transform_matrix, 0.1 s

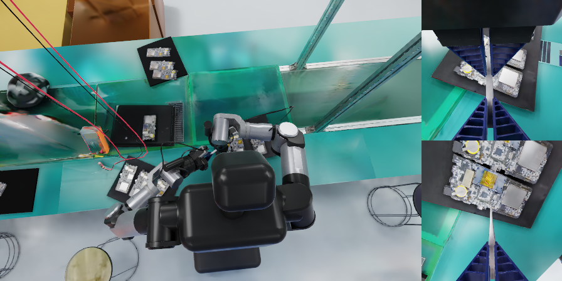R 319 0 123, 2 -3 -100, -86 -50 0, 8. L 297 38 115, 42 -73 -54, -86 -50 0, 9. Camera 0 55 1288, 30 -2 -95, -9 -100 -1
right matrix: 0.503 -0.864 0.020 0.319 -0.863 -0.504 -0.026 0.000 0.033 -0.004 -0.999 0.123; gripper: 0.008
left matrix: 0.276 -0.864 0.422 0.297 -0.469 -0.504 -0.725 0.038 0.839 0.002 -0.544 0.115; gripper: 0.009

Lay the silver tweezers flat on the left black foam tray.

right matrix: 0.503 -0.864 0.021 0.319 -0.864 -0.503 -0.028 -0.001 0.035 -0.004 -0.999 0.124; gripper: 0.036
left matrix: 0.275 -0.864 0.422 0.296 -0.470 -0.504 -0.725 0.040 0.839 0.001 -0.545 0.114; gripper: 0.000
